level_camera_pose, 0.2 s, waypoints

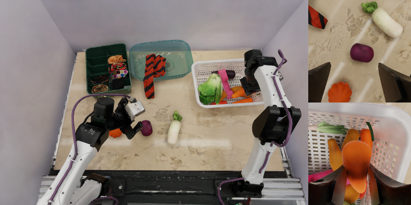R 452 822 400, 49 87 2, 15 -7 -99, 36. L -94 736 226, 66 63 41, 53 1 -85, 85. Camera 921, -2 92 38, 100 2 0
R613706350549587502515493401036 L476684307566563541553501415085

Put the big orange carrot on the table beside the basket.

R610690347550586505516496401000 L476684307566563541553501415086
